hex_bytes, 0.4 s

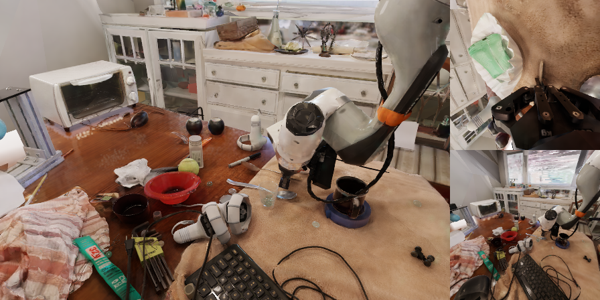R 180 492 673, 10 81 58, -34 57 -75, 3. Camera 512, -1 51 86, 100 1 0

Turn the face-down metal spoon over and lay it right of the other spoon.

7EB7FF8078087F97FCFAB
